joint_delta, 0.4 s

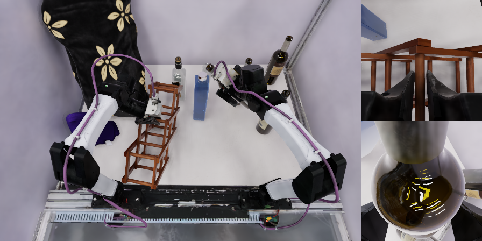R joints 21 80 74 -28 0 -40, 388 -175 267, 77 30 -56, 62 -58 53, 74. L joints -14 87 79 -70 53 87, 261 123 224, -7 -81 -59, -97 20 -16, 12. Camera -160 12 968, 49 3 -87, 1 -100 -3

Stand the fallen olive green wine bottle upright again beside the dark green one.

R500455375757590640459 L500502500499495501488
